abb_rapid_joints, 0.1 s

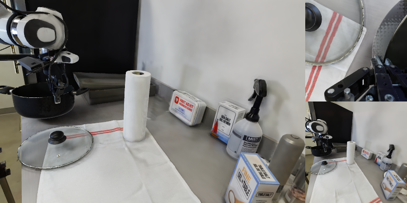R joints 4 15 26 -139 -14 150 26, 408 256 124, -3 -1 -100, -27 96 0, 4. Camera 337 -531 448, 54 75 -39, 83 -55 9
MoveAbsJ [3.9,14.8,25.9,-139.3,-13.6,149.9,26.1], vmax, fine, tool0;
g_MoveTo 4.1;

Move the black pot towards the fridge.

MoveAbsJ [6.6,19.0,22.9,-138.2,-18.5,154.2,31.1], vmax, fine, tool0;
g_MoveTo 0.0;
